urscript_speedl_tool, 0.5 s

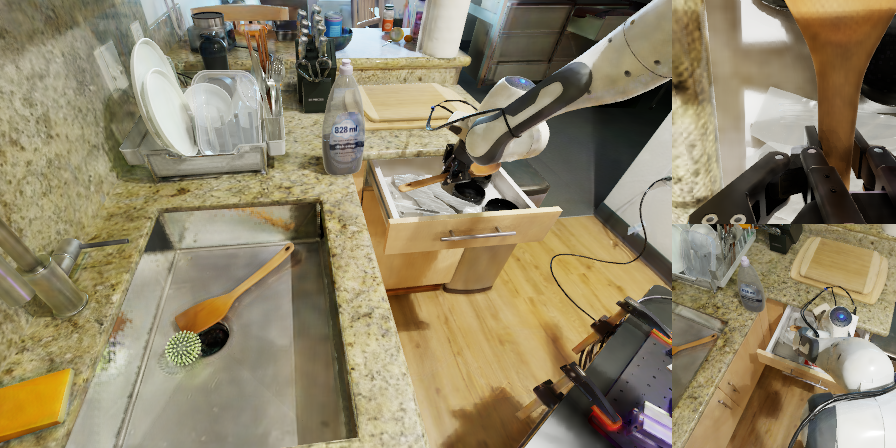R 345 573 822, -17 94 29, 18 32 -93, 25. Camera 504, 1 68 73, 100 -2 0

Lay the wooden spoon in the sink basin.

speedl(in_tool([-0.088, 0.021, -0.185, 0.02, 0.05, 0.12]), a=5)
rq_move(255)
